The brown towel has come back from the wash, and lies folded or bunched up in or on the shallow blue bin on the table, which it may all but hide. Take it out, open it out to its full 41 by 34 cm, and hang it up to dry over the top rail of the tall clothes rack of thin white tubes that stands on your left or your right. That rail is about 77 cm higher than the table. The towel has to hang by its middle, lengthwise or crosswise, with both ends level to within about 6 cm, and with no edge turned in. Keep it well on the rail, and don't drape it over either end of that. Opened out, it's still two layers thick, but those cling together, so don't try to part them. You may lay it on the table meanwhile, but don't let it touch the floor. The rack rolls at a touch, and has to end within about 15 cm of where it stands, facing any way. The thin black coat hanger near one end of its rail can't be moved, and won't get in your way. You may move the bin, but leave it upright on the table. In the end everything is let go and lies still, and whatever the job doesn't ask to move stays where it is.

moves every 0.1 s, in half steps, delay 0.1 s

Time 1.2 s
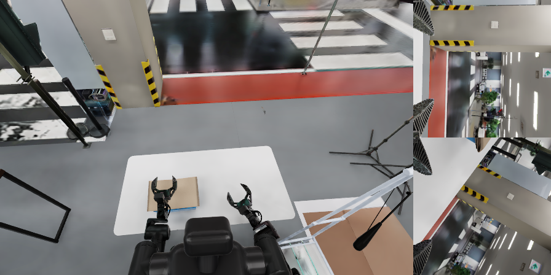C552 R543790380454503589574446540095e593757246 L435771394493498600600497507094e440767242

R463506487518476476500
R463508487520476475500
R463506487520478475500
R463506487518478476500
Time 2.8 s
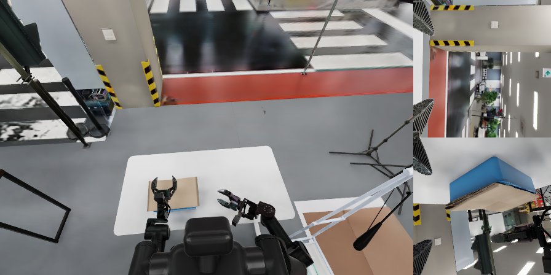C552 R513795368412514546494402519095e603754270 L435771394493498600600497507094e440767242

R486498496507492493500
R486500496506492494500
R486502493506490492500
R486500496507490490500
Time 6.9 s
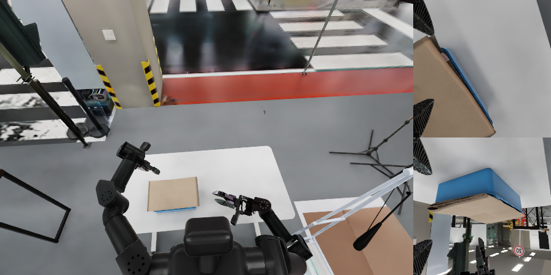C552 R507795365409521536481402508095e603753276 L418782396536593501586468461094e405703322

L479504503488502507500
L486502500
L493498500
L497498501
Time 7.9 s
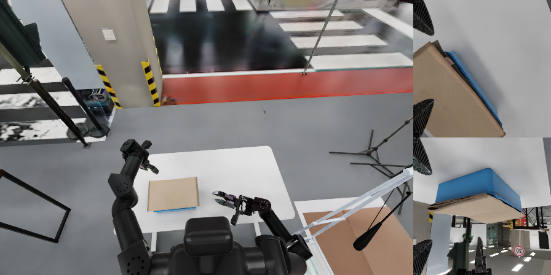C552 R507795365409521536481402508095e603753276 L415783395534594493581467452094e413702327

L496526478505540496500
L495526475505538496500
L494526477507538497500
L494526477507538497500
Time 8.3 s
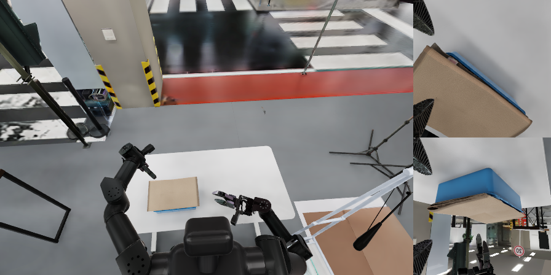C552 R507795365409521536481402508095e603753276 L414788392533594488564469429094e405704322

L497526476505538496500
L495526475505538496500
L494524477505538496500
L494524477505538496500
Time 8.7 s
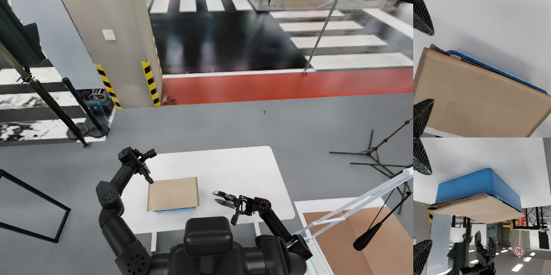C552 R507795365409521536481402508095e603753276 L413792388531594484540471413094e400705318

L494526477508538496500
L493528478507536497500
L495530479505534496500
L497534486502520497500
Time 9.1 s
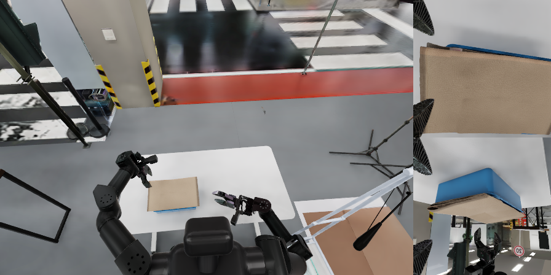C552 R507795365409521536481402508095e603753276 L412796384529594481514476404094e398708315

L495536489
L498530492
L499524494
L501520496
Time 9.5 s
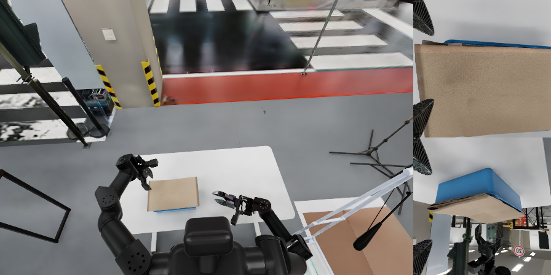C552 R507795365409521536481402508095e603753276 L412802383529594480512476404094e399710315

L502518497
L501518498
L499518497
L499518497
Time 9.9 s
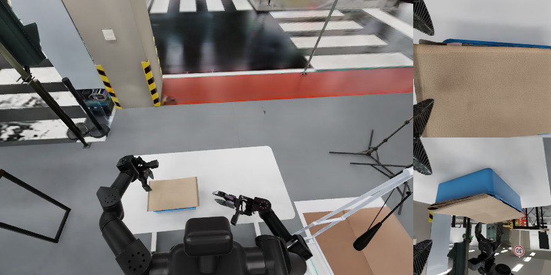C552 R507795365409521536481402508095e603753276 L412805383529594480512476404094e400712316

L501510498
L501506498
hold
hold
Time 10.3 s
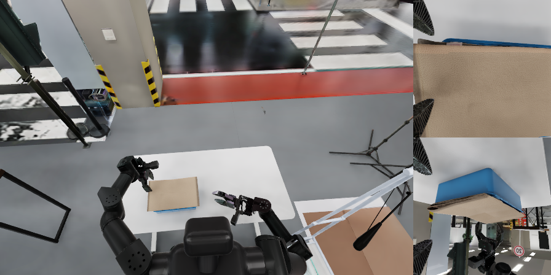C552 R507795365409521536481402508095e603753276 L412806383529594480512476404094e399712316

L496500492
L491496489499500502500
L492496483
L500496478
L503494478
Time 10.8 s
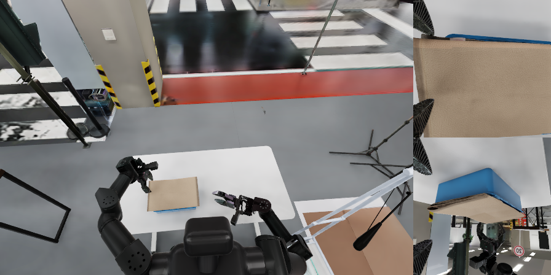C552 R507795365409521536481402508095e603753276 L411806380528594480513476404094e397711313

L503488478
L505478482
L502470482
L505462479
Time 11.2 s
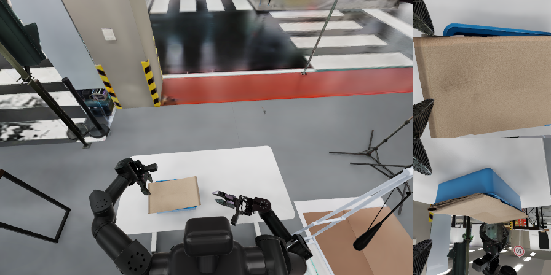C552 R507795365409521536481402508095e603753276 L411802376528594480513475404094e391708309

L505458475
L510458471
L512458467
L515460464
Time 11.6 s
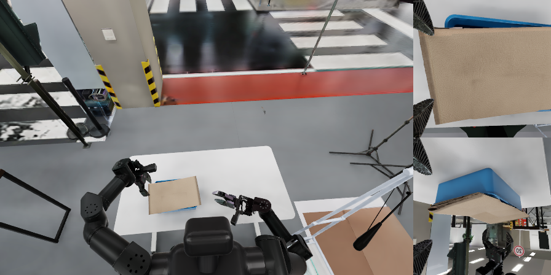C552 R507795365409521536481402508095e603753276 L413794370528594480513475404094e386704303

L516460462
L517468463
L517478471
L514484476
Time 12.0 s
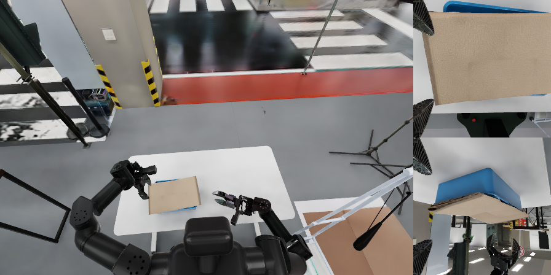C552 R507795365409521536481402508095e603753276 L415788363528594479513475404094e382701297

L509490487
L508496488
L508500488
L507500486
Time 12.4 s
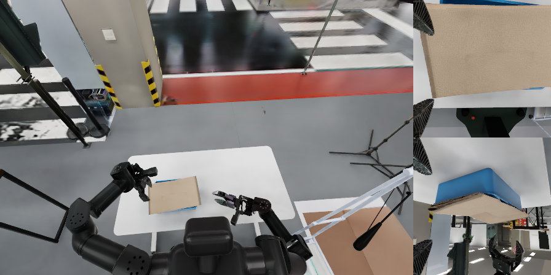C552 R507795365409521536481402508095e603753276 L417787360528594480512475404094e380700294

L507502486
L507502486
L507504486
L504502491
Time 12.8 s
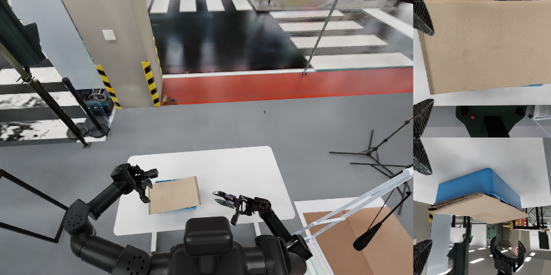C552 R507795365409521536481402508095e603753276 L418788358528594480512476404094e380700293

L503502495
hold
hold
L494500501496486492500
L488500504490472486500
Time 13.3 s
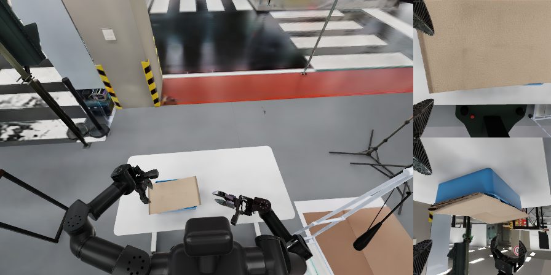C552 R507795365409521536481402508095e603753276 L419788357531593479514474405094e380701292

L476500508488466485492
L477500509490468483492
L477500509490466483489
L477502509490466483492
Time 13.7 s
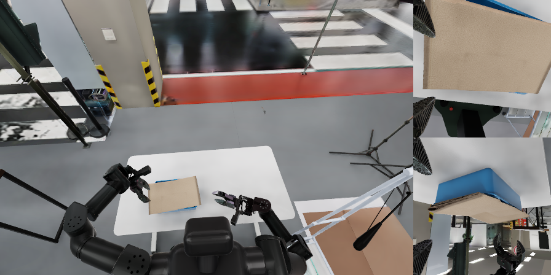C552 R507795365409521536481402508095e603753276 L416787358547586481532463413087e380702292

L476502510487468484491
L476502510487468484494
L480500508490466483492
L478500507490466483494
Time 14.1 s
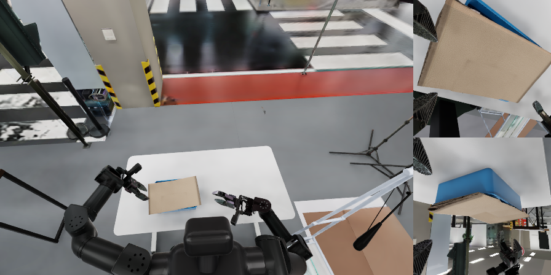C552 R507795365409521536481402508095e603753276 L413787360561578487545451425078e380704292

L476500508487468484492
L477500509487468484494
L482502509488468482492
L480502508488468482494
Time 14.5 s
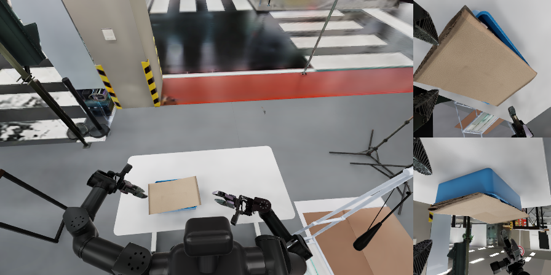C552 R507795365409521536481402508095e603753276 L409787362571570495553441439071e380705292

L480502508487468484492
L480500508487468484494
L480500508488468482492
L481502507488468482494
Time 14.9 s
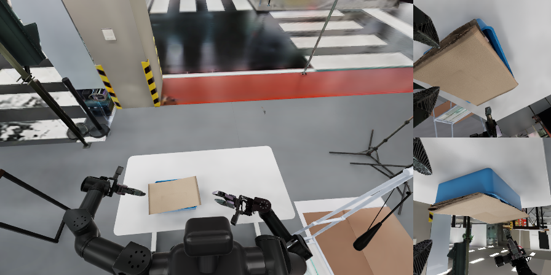C552 R507795365409521536481402508095e603753276 L405786364581559508557428460062e381708293

L483506508487468484492
L483508508488468485494
L484512509488468485493
L484514509487468484495
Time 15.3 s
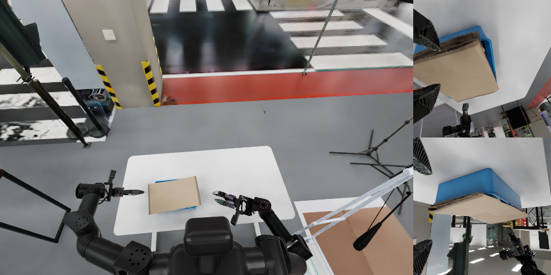C552 R507795365409521536481402508095e603753276 L402787366584550522554419479054e382711293

L489518509488468482495
L492520509488468482500
L493524507487468484495
L494524508487468484500
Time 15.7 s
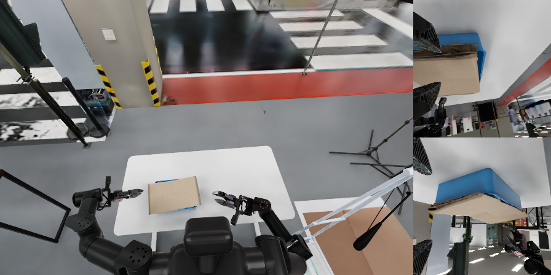C552 R507795365409521536481402508095e603753276 L401790369583542538546411498049e382715292

L496524507488470485495
L497524505490476486500
L496520502491480489500e506524492
L496512502494490494500
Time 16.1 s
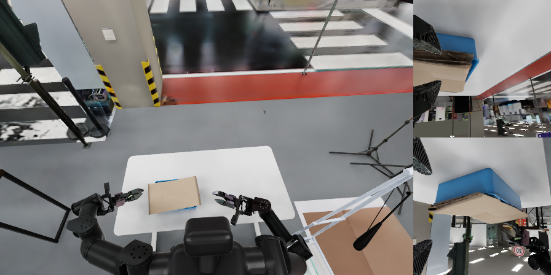C552 R507795365409521536481402508095e603753276 L400795370578538550536408513045e383719290

L499506504497490493500
L499510509496484492500
L499516502492482490500
L497514501494486491500
